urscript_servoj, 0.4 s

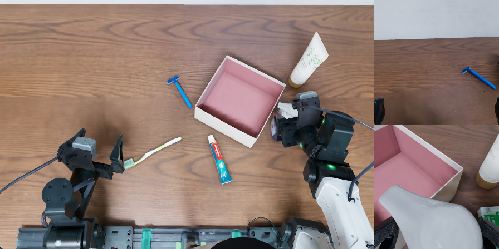R joints -10 63 23 3 -20 -15, 319 -253 127, 80 19 -56, 24 -97 1, 68. L joints 1 2 3 -10 14 -2, 236 218 173, 96 -21 -17, -20 -98 7, 94. Camera 19 13 895, 33 0 -94, 1 -100 0
servoj([-0.1721, 1.0950, 0.4013, 0.0570, -0.3463, -0.2531]) # right
rq_move(70) # right
servoj([0.0169, 0.0298, 0.0527, -0.1783, 0.2480, -0.0291]) # left
rq_move(0) # left

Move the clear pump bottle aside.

servoj([-0.1710, 1.1041, 0.3985, 0.0559, -0.3223, -0.2392]) # right
rq_move(229) # right
